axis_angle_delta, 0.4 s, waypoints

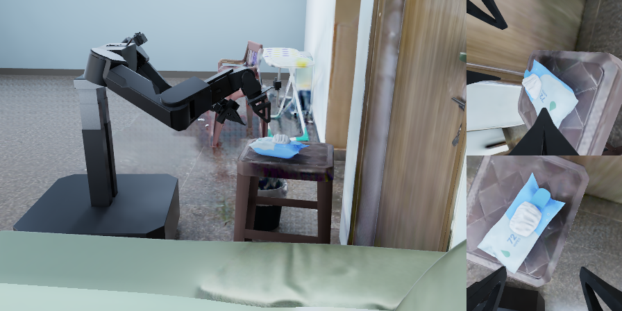R 695 -223 696, 43 6 -90, 15 -99 0, 81. L 615 -147 650, 76 -47 -46, -57 -14 -81, 0. Base. Camera 569 -1762 1105, 1 94 -34, 100 -1 0

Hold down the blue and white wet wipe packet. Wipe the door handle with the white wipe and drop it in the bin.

right rotation: -0.19 0.98 -0.01 0.1; gripper: 8.2
left position: 0.0 0.0 0.0; rotation: -0.57 -0.23 -0.79 0.1
base: 1.6 -1.1 0.9
